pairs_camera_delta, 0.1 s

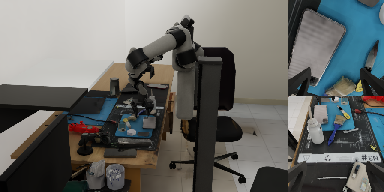R -4 -126 2249, -12 76 -63, -99 -5 14, 89. L -10 110 1925, -2 94 33, -92 11 -37, 73. Camera 824, 0 -94 -34

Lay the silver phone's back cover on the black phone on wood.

R: position x=+0 y=+0 z=+0 grip=+1 | L: position x=+27 y=+8 z=+18 rotation rx=-0.1 ry=+15.3 rz=+5.1 grip=+1
